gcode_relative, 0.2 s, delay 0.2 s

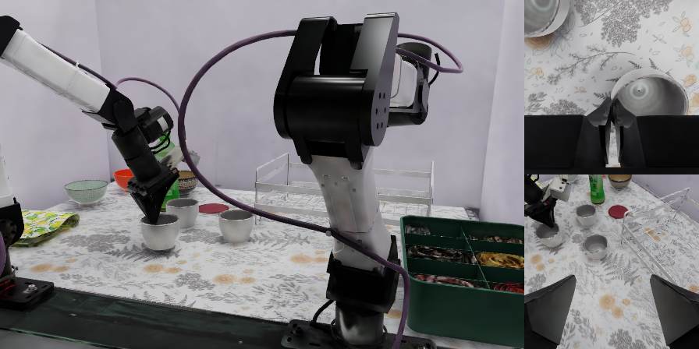R 278 -213 255, 57 81 -16, 82 -57 0, 86. L 274 146 64, 36 -27 -90, -60 -80 0, 3. Camera -545 -325 374, 94 27 -23, 27 -96 0

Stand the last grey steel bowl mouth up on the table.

T2 G91 G1 X0.1 Y-0.2 Z-0.4 A0.0 B0.0 C0.0 S0.0
